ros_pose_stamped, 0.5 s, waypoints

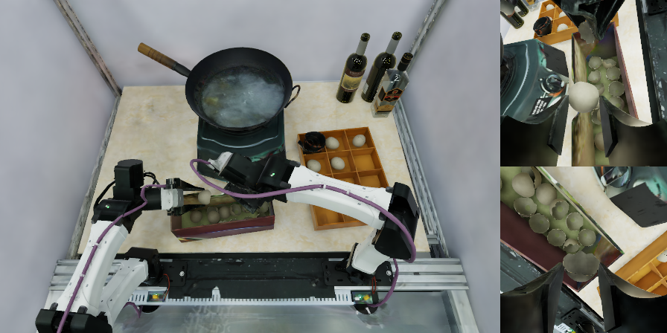R 184 -1 172, 39 29 -87, 79 -59 16, 42. L 171 142 193, 17 -95 -25, -95 -8 -31, 40. Camera -154 -25 959, 48 3 -88, 0 -100 -4
right_pose: {position: {x: 0.1842, y: -0.0008, z: 0.1715}, orientation: {x: -0.858, y: -0.449, z: -0.247, w: 0.038}}
right_gripper: {position: 0.0416}
left_pose: {position: {x: 0.1715, y: 0.1419, z: 0.1927}, orientation: {x: 0.515, y: -0.602, z: 0.526, w: 0.311}}
left_gripper: {position: 0.0402}

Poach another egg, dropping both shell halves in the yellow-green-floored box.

right_pose: {position: {x: 0.1841, y: -0.0015, z: 0.1713}, orientation: {x: -0.867, y: -0.424, z: -0.259, w: 0.030}}
right_gripper: {position: 0.0343}
left_pose: {position: {x: 0.1612, y: 0.1449, z: 0.1786}, orientation: {x: 0.523, y: -0.598, z: 0.517, w: 0.318}}
left_gripper: {position: 0.0290}
